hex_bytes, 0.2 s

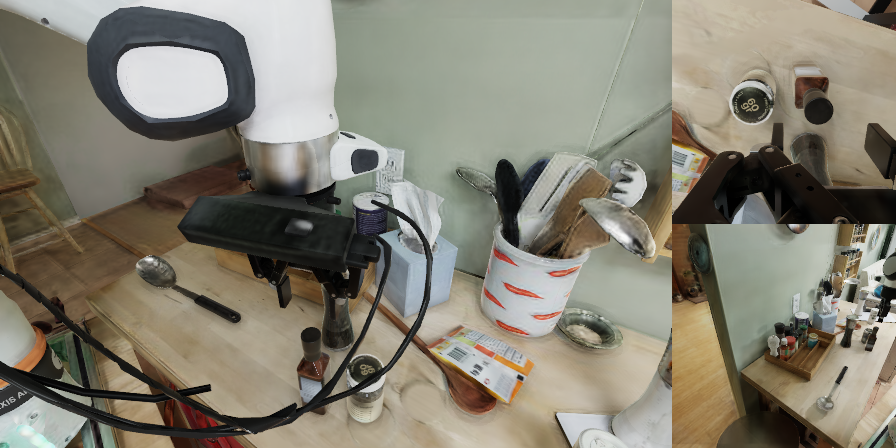R -41 297 306, 1 100 1, -94 1 34, 63. Camera 500, -2 51 86, 100 3 0

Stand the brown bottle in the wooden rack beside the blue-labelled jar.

8038019537F68147FD526
